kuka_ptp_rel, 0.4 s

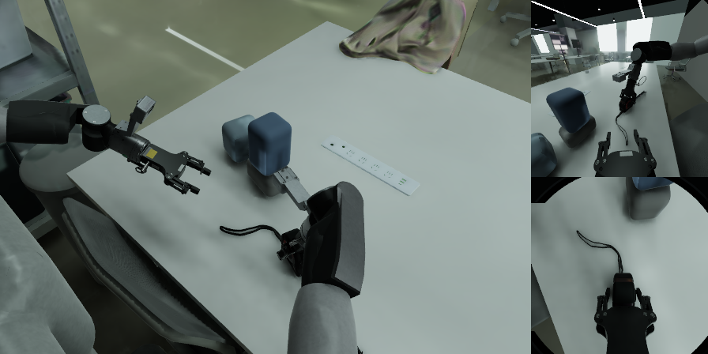R joints 58 34 -66 -74 11 49 58, 507 -101 47, 12 32 -94, 94 -34 0, 62. L joints -29 69 56 -98 -55 -6 -36, 436 143 145, 40 -85 -34, -90 -43 0, 55. Camera 81 -425 853, 48 48 -73, 70 -71 0

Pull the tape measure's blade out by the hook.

R: PTP_REL {A1 0.81, A2 0.95, A3 -0.09, A4 -1.23, A5 -0.10, A6 0.57, A7 1.16}
R: GRIP(69.9)
L: GRIP(55.3)
